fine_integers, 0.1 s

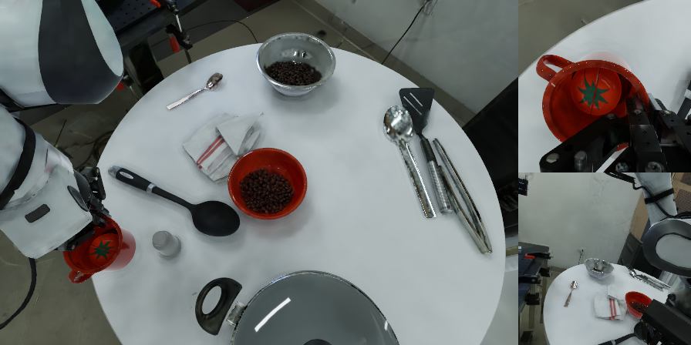R 522 -355 120, -7 1 -100, -62 78 5, 4. Camera 812 -285 579, -30 34 -89, 75 67 0
52211,-35455,12037,10176,-29036,-467,360

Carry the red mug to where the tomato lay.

54494,-36200,10418,10669,-29555,-7,0
